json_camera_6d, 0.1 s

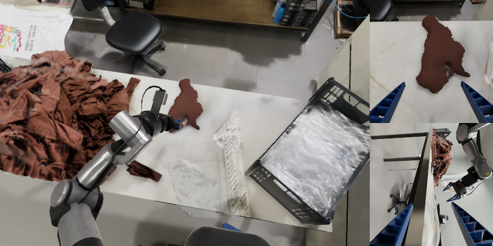R 150 371 894, -80 -52 29, -4 -44 -90, 70. L -71 -20 976, 29 -21 94, 95 21 -24, 101. Camera 988, 0 -40 -92
{"right": {"position": [0.150, 0.371, 0.894], "rotation": [-0.592, 0.736, -0.329, -0.044, -0.437, -0.898], "gripper": 0.070}, "left": {"position": [-0.071, -0.020, 0.976], "rotation": [0.144, -0.956, -0.257, 0.947, 0.208, -0.244], "gripper": 0.101}}

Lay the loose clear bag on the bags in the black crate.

{"right": {"position": [0.118, 0.359, 0.904], "rotation": [-0.589, 0.737, -0.331, -0.039, -0.435, -0.900], "gripper": 0.070}, "left": {"position": [-0.061, -0.017, 0.995], "rotation": [0.148, -0.969, -0.200, 0.952, 0.194, -0.236], "gripper": 0.101}}
